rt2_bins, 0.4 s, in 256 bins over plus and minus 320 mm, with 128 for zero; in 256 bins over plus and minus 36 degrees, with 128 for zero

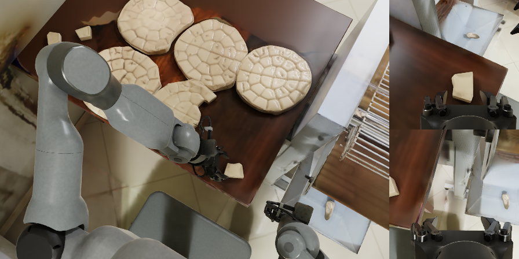R 371 -217 63, 37 7 -93, 21 -98 0, 81. L 399 -3 56, 24 -46 -85, -88 -47 1, 64. Camera 133 -38 1217, 27 16 -95, 51 -86 0

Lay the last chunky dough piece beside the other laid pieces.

0 128 128 128 128 128 128 21 131 123 119 131 130 126 78
